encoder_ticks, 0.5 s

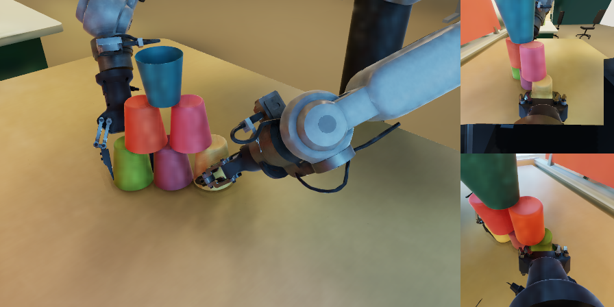R joints 12 55 -87 56 67 -6 -31, 634 -122 16, 27 54 -80, 90 -43 2, 73. L joints 13 -66 38 -52 -20 1 54, 529 -14 16, 1 -76 -65, -100 -3 1, 73. Camera 946 448 496, -58 -58 -58, -70 71 0
2185,2679,1061,2681,2809,1978,1693,73,2196,1298,2483,1455,1824,2057,2667,73

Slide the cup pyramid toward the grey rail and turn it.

2176,2658,1084,2733,2857,1931,1775,57,2113,1178,2501,1699,1834,1912,2787,57
